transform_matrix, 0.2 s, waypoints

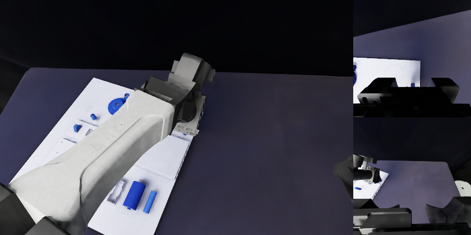R 332 -245 233, 74 2 -68, 2 -100 0, 73. L 501 16 35, 48 -14 -86, -28 -96 0, 26. Camera 225 9 538, 53 5 -85, 5 -100 -3
right matrix: 0.676 0.024 0.737 0.332 0.017 -1.000 0.017 -0.245 0.737 0.001 -0.676 0.233; gripper: 0.073
left matrix: 0.830 -0.279 0.483 0.501 -0.241 -0.960 -0.140 0.016 0.503 0.000 -0.864 0.035; gripper: 0.026

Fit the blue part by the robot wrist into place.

right matrix: 0.677 0.023 0.736 0.332 0.016 -1.000 0.017 -0.245 0.736 0.001 -0.677 0.233
left matrix: 0.830 -0.287 0.478 0.499 -0.249 -0.958 -0.142 0.016 0.499 -0.001 -0.867 0.034
